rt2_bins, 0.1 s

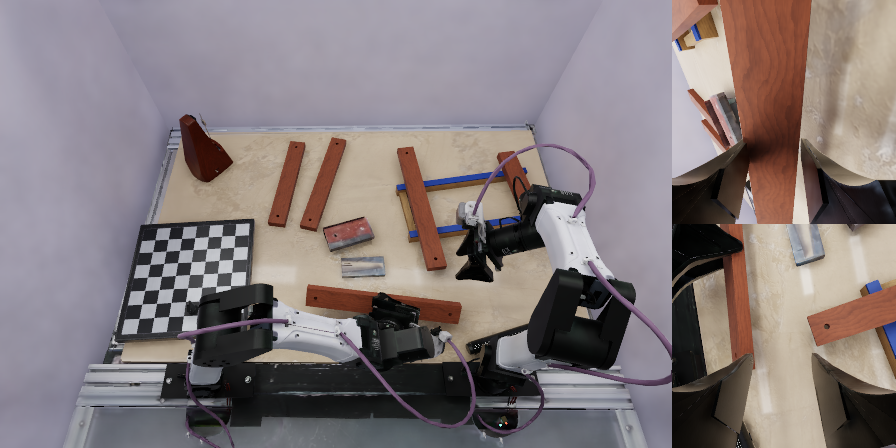R 218 -246 149, 7 78 -62, 97 -20 -14, 57. L 150 -82 64, 68 -31 -66, -67 11 -74, 46. Camera -159 -1 963, 51 2 -86, 0 -100 -3

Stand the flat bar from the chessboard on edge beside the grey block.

0 128 128 128 129 128 128 89 128 128 128 128 128 128 254
